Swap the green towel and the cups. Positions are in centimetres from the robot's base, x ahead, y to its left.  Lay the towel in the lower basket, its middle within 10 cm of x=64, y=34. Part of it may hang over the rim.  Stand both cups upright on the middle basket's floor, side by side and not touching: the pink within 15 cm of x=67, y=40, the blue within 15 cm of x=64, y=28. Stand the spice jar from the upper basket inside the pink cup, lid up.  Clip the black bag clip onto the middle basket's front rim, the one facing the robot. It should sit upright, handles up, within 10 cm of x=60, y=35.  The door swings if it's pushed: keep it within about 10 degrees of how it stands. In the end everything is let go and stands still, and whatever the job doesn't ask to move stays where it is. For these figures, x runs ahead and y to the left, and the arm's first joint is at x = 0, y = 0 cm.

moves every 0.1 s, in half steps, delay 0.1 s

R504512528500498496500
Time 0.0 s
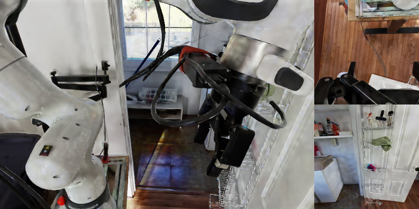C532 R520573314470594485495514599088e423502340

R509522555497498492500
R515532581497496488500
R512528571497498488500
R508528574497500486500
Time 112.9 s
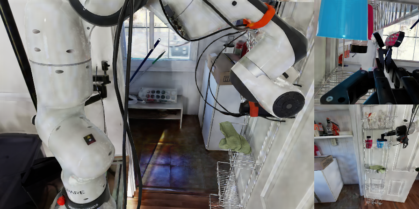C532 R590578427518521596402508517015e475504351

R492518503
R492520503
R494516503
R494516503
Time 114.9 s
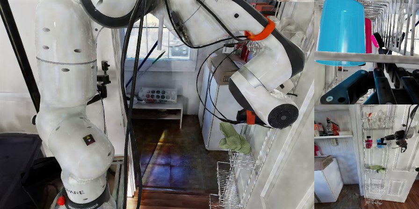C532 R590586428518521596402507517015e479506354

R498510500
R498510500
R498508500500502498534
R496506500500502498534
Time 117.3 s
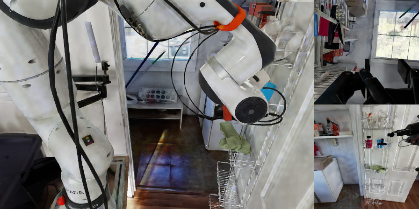C532 R567578423519520596402508518049e458499335

R460482501
R462484501
R464484501
R466484501
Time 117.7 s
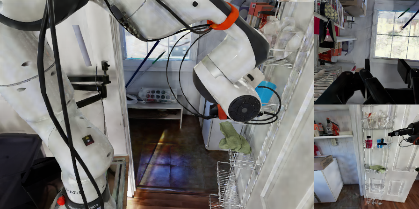C532 R563577424519521596402508518049e455499333

R472486500
R478486500
R482486500
R484488499
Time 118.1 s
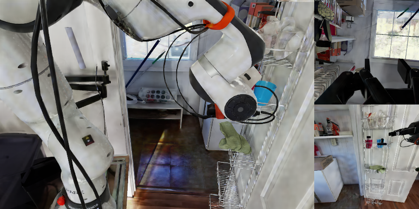C532 R562577424519520596402508518049e453499331

R486488499
R486488499
R490490497
R494494497
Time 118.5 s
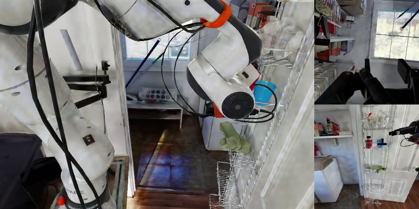C532 R560575424520521596402509518049e452499330

R498498496
hold
R504504500
R504504502
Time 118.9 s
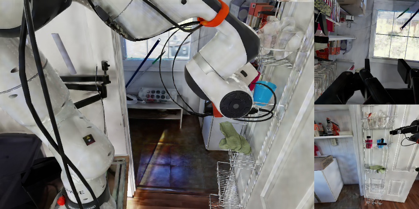C532 R559575423520521596402510518049e451499328

R504502502
R504502502
R504502502
R504502502
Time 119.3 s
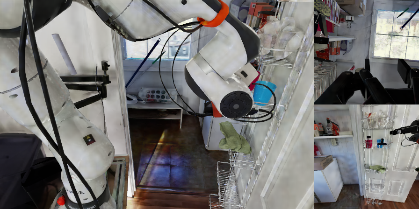C532 R559575423520521596402509518049e451499328

R504502502
R504502502
R504502502
R504500502
R504498502
R504498502
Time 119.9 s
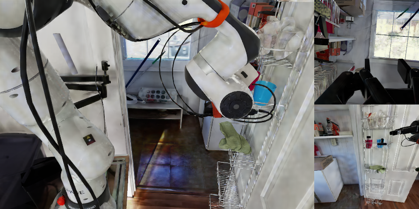C532 R560576423520521596402509518049e451499329

hold
hold
hold
hold
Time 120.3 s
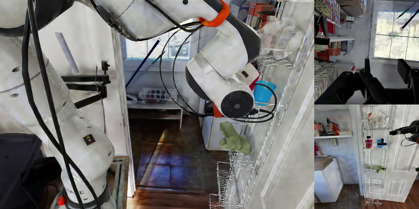C532 R560575424520521596402509518049e451499329

done
